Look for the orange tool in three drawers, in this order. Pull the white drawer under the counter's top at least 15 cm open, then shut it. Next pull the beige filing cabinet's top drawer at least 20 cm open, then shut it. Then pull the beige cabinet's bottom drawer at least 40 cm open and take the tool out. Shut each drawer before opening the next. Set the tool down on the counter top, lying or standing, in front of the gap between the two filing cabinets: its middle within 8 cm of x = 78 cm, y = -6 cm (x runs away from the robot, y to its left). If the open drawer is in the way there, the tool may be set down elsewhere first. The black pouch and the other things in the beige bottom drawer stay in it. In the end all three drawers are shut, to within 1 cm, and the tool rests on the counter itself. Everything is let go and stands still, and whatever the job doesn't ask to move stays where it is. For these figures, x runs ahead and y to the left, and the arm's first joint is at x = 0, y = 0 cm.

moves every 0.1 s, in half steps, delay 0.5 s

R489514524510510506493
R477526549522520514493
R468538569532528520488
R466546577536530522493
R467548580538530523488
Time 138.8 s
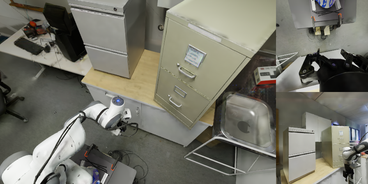C556 R458762338485598492416491554092e406645255

R467548580538530523493
R469546581537530520488
R472546580537532520493
R472546580537532520488
R473548579535532519493
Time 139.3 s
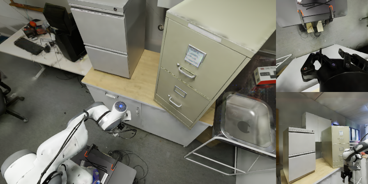C556 R452767348475596509426475562077e408645257

R476548576535530519488
R478550577534530517493
R482550577534532517488
R484552578532532516493
R487550585532532516488
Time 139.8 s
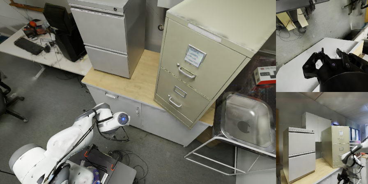C556 R444775364465585538446448566059e413645263

R485548592534530517493
R496534573525520512495
R499536577524518511500
R496532585525520512500
R495528579524518511500
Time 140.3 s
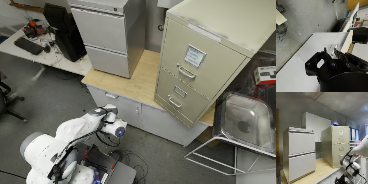C556 R437783377464568564470427561042e417646277

R493534583524518511500
R493536590524520511500
R493536595524520511500
R495536600522518510500
R497536604520516509500
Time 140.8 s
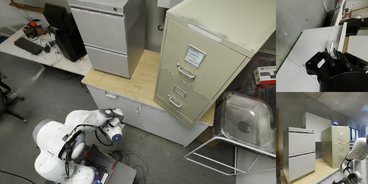C556 R433788390469552580487415550036e420650292

R502534604520516509500
R504528584515512506500
R507524575511510504500
R509516567510508503500
R509510562510508503500
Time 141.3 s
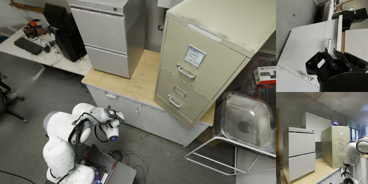C556 R431793405476537590500408538036e421658307

R507506557508506502500
R506506547508506502500
R505506541506506501500
R506504535506504501500
R504504534506504501500
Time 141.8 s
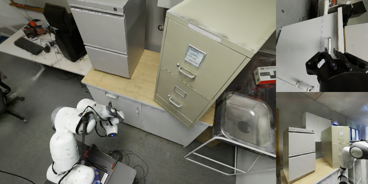C556 R431798418481529594507405531036e421666318

R505502532505504503500
R503502531505504503500e516518513
R502502526505504503500e516514509
R504500521503504502500
R510500515
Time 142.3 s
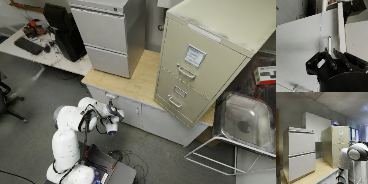C556 R431799424483527595508405529036e422669322

R512498511
R510498510
R509498509
R507500508
R504502505
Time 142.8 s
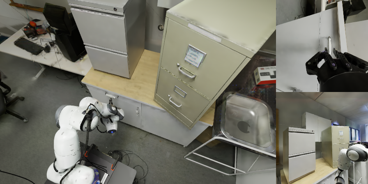C556 R430799427483525595510404527036e423671323

R503502502
hold
hold
hold
hold
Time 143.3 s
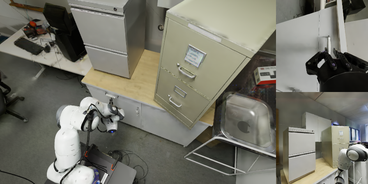C556 R432799428484524596510404526036e423671323

R506502526
R511504554
R512508561
R508512555
R504514539
R503514524
R501510514e510510506
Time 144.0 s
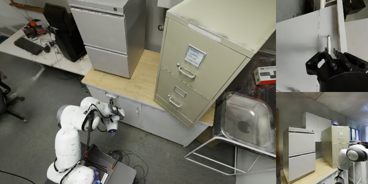C556 R432799430484524596510404525036e424672324

R500508509e511506501
R500504504498500503464
R502504501498500503464
R501504498497498501467
R498504499497498501478
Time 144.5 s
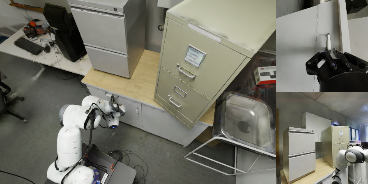C556 R434799438484523596508403525036e424676327

R499496502500498500487
R499496502500498500487
R491496483500498500487
R484496466
R473496437e509474475
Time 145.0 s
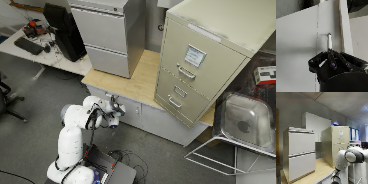C556 R434801439485524596510404526013e426676327

R463496411e509464466
R456496393
R450496376
R447496368
R449496373
R448496371
R450496372
R451496377
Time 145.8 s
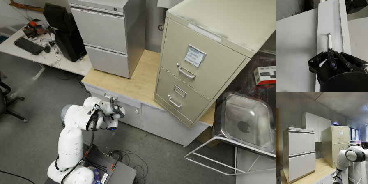C556 R432801433485524596510404525013e427674325

R459496400
R464496409e504472468
R468496418e508476470
R469496423
R472496427
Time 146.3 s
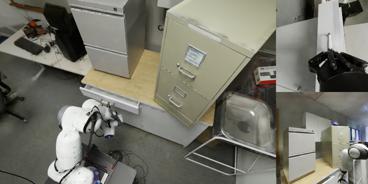C556 R425801418484523596510404525013e427670320

R473496433
R476496436
R477496439
R477496442
R477496442
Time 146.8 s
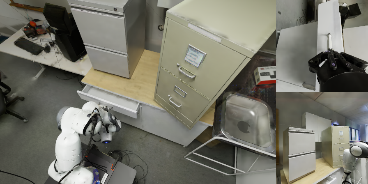C556 R422801408484524596510404525013e428667317

R478496444
R481496451e506486481
R483496456e505488482
R484496459
R486496463
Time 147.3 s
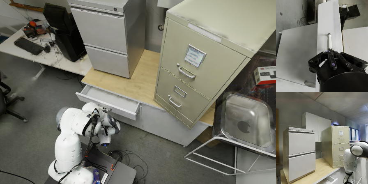C556 R420801404484524596510404525013e428666316

R485496464
R486496467
R489496474
R494496483
R497494494
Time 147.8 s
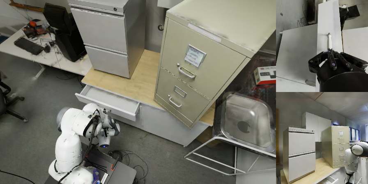C556 R419801402484523596510404525013e429666315

R501494503
R504494509
R503494511
R503494511
R503494511
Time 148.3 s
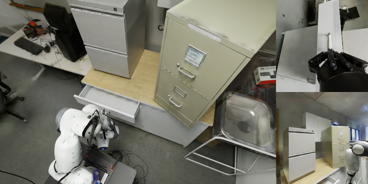C556 R417801397484524596510404526013e429665314

R503494511
R503494511
R503494511
R503494511
R511494529
R519494547
R529494576
R541494600
R546494619
R540494602
R542494606504502505490
R543494608504502505490
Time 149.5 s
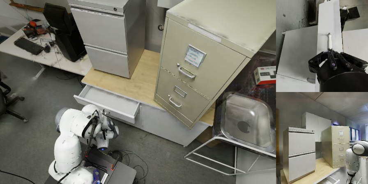C556 R417801397484525595509404527013e429665314

R547494617504500505490e521536532
R539494599504500505490e522532526
R540494605504500505490
R541494607504500505490
R545496617504498505490
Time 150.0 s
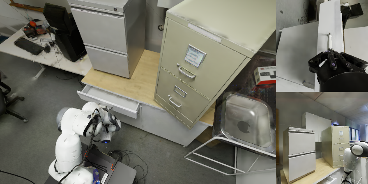C556 R422801410484526595508404528013e429666316

R537496598506498506490
R536496596506498506490
R535496593506498506490
R534496587504498505490
R532496586504498505490
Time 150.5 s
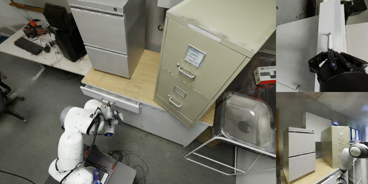C556 R428801423486527595508404528013e431670319

R531496581504498505490
R529496576504498505490
R523496561504498505490
R500500500500500500490
hold
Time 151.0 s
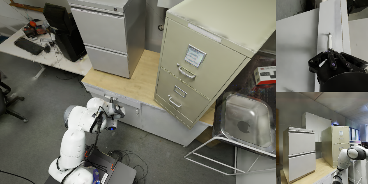C556 R432801435486526595508404527013e432674323

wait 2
R499500497500500500531
R500500496500500500531
R498498487500500500531
R498500478500500500528
R499508452497500501518
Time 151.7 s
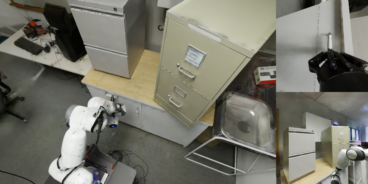C556 R434801439486526595508404527013e433676324

R499512428497500501508
R504506406496502500491
R508498390496502500492
R512490383498504499494
R512492404
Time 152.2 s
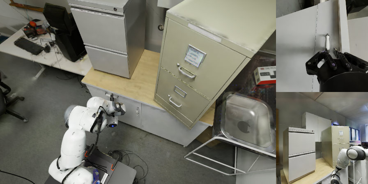C556 R433798439485525596508404526040e432674323

R534464409498504499500
R557438413498508499500
R579412416498510499500
R590396415500510500500
R592392416497510501500
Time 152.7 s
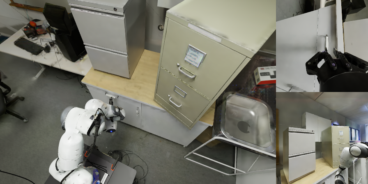C556 R433795427486525596508404526036e432668317

R592394416495512502500
R589396417494512503500
R588398420494512503500
R588400420495512504500
R589400421495512504500
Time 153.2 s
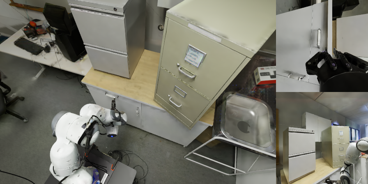C556 R445780416493521597507403522036e429658303

R591402422495512504500
R592404425494512503500
R591404427495514504500
R593404428495514504500
R593404431495514504500
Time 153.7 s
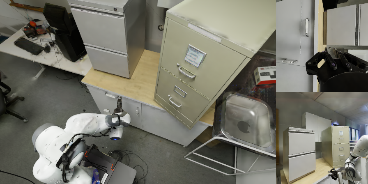C556 R462756405502520598507402519036e420648282

R597406432495514504500
R600404434495514504500
R604404436495514504500
R606406440495514504500
R610406442495516504500
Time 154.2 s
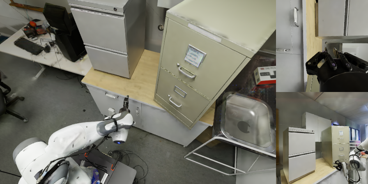C556 R479733394510518598508402517036e411645266

R612408443495516504500
R612408443495516504500
R613410444495516504500
R616410443495516504500
R618410444494516506500
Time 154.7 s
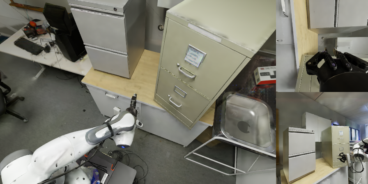C556 R495710383517516597508401515036e403645254

R621412446494516506500
R623412447494516506500
R625414448495518504500
R630416451494518506500
R635418454494518506500
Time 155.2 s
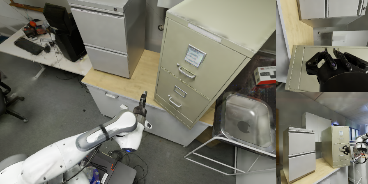C556 R512687373525514596507401512036e400646250

R642420467494516506500
R648420477494516506500
R650426510494514506500
R652432539494514506500
R625468542493510508500
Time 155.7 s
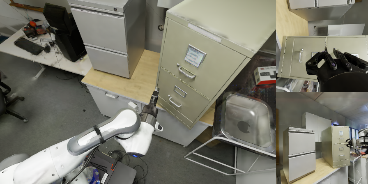C556 R527663362533511594507401509036e400646251

R601502533492508507500
R577526522492506507500
R559532510492506507500
R550532505493506508500
R545532502493506508500
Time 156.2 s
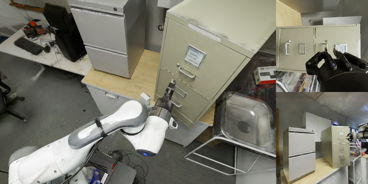C556 R543641359541509591506400507036e407645257

R541530500494504506500
R531526501495504504500
R520516502
R508506502
R498498499
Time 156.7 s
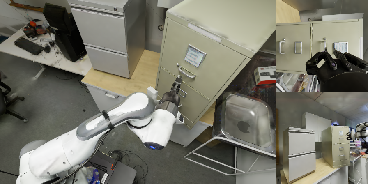C556 R550640362542510590508401508036e413645262

R495494497
R493496496
R492498498
R492500498
R492500498
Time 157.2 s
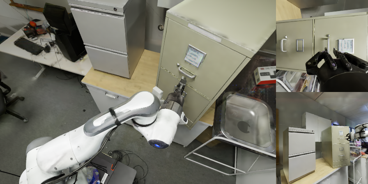C556 R555644363543514589511401510036e417645265

R492500498
R492502498
R494502499
R494504499
R496506500
R496504500
R497504501
hold
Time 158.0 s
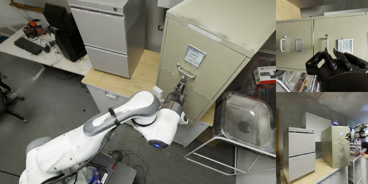C556 R555643363543513589510401510036e417645265

hold
hold
hold
hold
R516502520
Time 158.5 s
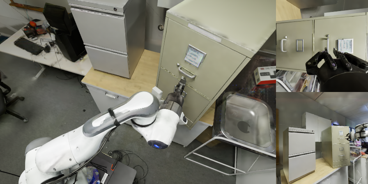C556 R555643363543513589511401510036e417645264

R530506542
R544508561
R560508574
R562504569
R558500560
R549494543
R540488531
R531486522
R525486516
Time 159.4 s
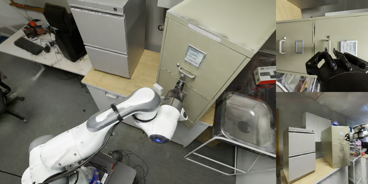C556 R556646369542515589511401511036e420646267

R522486514504500500464
R521488512504500500464
R519490511504500500467
R517494510503500502478
R515504506502500501489
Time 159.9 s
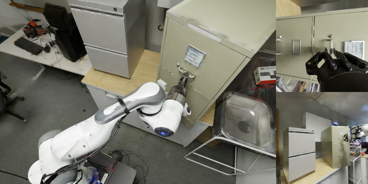C556 R561647374543515589510401512036e425647272

R513504505502500501489
R499504493502500501489
R487504479
R466504458
R444504437
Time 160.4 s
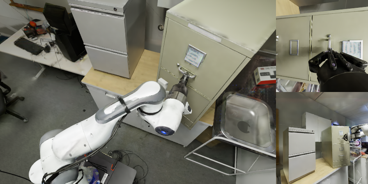C556 R562645375543514589510401511012e425647272

R423504416
R424504419
R413504409
R408504401
R401504395
R414504407
R411504405
R408504401
R402504396
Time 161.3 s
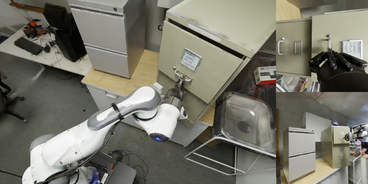C556 R555645368543513589510401510012e418645266

R416504408
R413504406
R410504402
R404504397
R416504408
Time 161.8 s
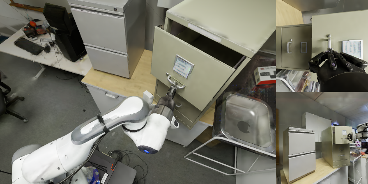C556 R544645358543513589511401509012e407645257

R414502407
R416502408
R420502412e414540445
R425502417e418540450
R433502424
